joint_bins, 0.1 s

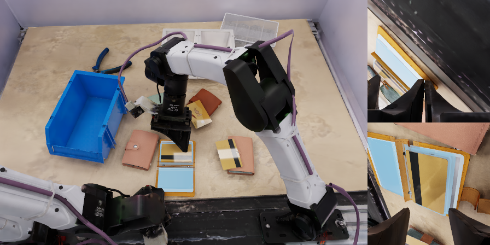R joints 42 135 108 -80 -25 -46, 228 -25 40, -49 14 -86, 86 -6 -50, 49. L joints -88 81 22 3 -18 69, 90 37 17, 31 -52 -80, -37 71 -60, 0. Camera -119 -15 702, 53 -2 -85, -4 -100 0

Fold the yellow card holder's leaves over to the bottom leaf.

128 128 128 128 128 128 153 128 129 128 130 127 129 0
